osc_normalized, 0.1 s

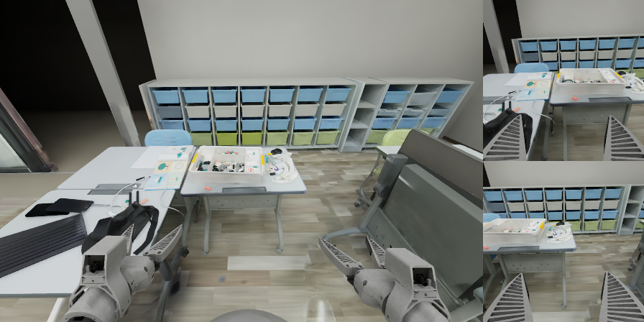R 335 -254 213, 92 1 -38, 2 -100 0, 119. L 351 266 241, 95 2 -33, 1 -100 -3, 119. Base. Camera 45 26 666, 84 1 -55, 1 -100 0

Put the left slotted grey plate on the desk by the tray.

[0.000, 0.000, 0.000, 0.000, 0.000, 0.000, -0.99, 0.000, 0.000, 0.000, 0.000, 0.000, 0.000, -0.99, 0.026, -0.003, 0.000]
